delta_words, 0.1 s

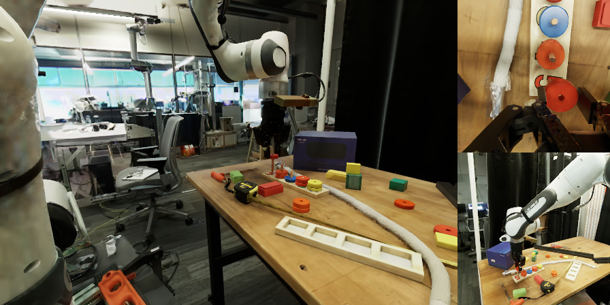R 133 164 695, 0 100 -2, -84 -1 -54, 36. Camera 246, -1 22 98, 100 3 0

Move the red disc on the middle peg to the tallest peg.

R left 1 away 3 tipaway 1 close 36
